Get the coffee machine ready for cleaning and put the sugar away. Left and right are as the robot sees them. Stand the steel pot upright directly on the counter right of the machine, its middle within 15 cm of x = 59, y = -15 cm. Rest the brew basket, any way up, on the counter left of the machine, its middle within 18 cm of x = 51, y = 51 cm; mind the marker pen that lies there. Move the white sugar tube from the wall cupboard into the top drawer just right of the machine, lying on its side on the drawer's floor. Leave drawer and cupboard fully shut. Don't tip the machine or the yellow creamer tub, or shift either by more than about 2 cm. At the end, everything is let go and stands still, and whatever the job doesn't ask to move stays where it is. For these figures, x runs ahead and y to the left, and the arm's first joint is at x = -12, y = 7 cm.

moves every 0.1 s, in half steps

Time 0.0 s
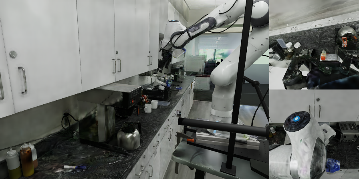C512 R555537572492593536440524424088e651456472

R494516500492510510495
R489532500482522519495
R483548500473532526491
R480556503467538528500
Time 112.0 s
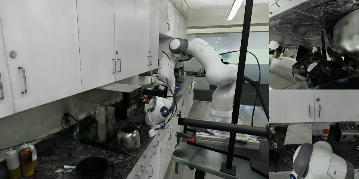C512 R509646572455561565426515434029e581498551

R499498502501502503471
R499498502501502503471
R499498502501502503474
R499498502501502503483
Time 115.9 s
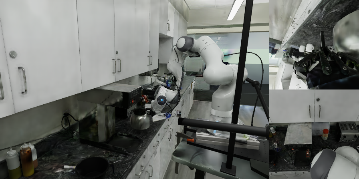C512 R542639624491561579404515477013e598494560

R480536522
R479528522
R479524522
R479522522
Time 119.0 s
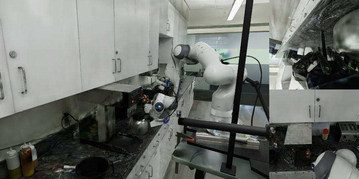C512 R539651627490560580403514478027e595506564

R506508491
R506506491
R505504493
R504500495
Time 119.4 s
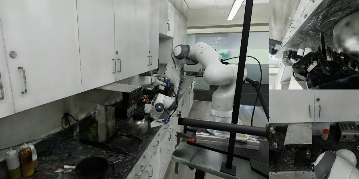C512 R539652626490560579404514477027e595507564

R503498497
R505498498
R508470464
R513444430
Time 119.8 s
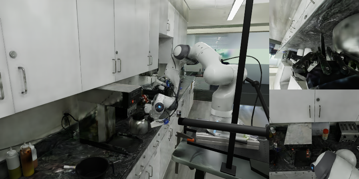C512 R539652624491561578404515477027e595505563

R522414401
R533388388
R544380399
R553382414507502503500
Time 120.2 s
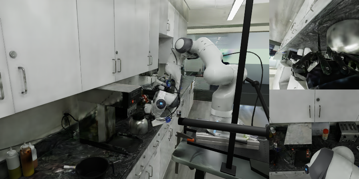C512 R540643609490563577404515475027e596495559

R552402439507504503500e532402450
R547420458507504503500e534424462
R535444477507504505500
R525462491505504504500
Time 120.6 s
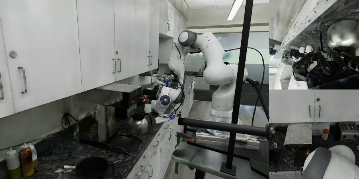C512 R545634602490563577405516475027e599485554

R516472498505504504500
R508476501507504505500
R506478502507504505500
R503478503507504505500
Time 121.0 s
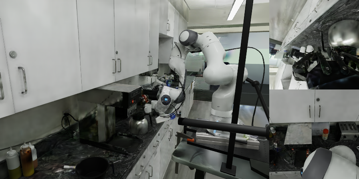C512 R546633602491562578404516476027e599484554

R504482501505502504500
R504486501
R504490501
R501496503
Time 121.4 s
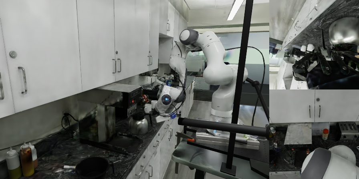C512 R547631602491561579404515477027e600483553

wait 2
R498504499
R498504499
R498504499
R497504501
R497504501
R497504501
R497504501
R497504501
R497504501
R497504501
R498504499
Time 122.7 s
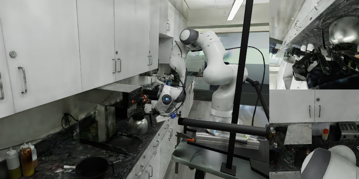C512 R547630602490561579404515477027e600482553

R498504499
R498504499
R498504499
hold
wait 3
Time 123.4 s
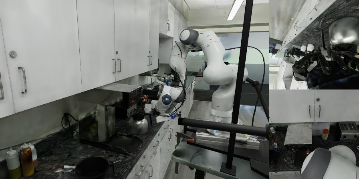C512 R547631602490561579404515477027e600483553

hold
hold
hold
hold
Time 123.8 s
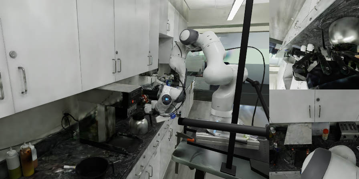C512 R547631602490561579404515477027e600483553

hold
hold
hold
hold
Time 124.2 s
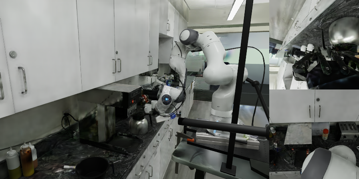C512 R547631602490561579404515477027e600483553

done
